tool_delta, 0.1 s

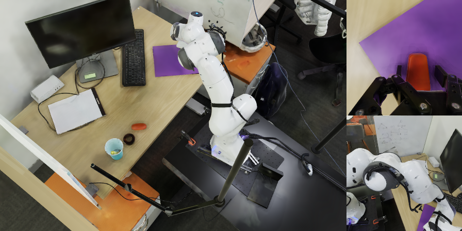R 100 1710 1292, -9 98 -18, -89 0 45, 64. Camera 1733, 0 89 46, 100 0 0

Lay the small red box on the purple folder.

R501498499501500500500
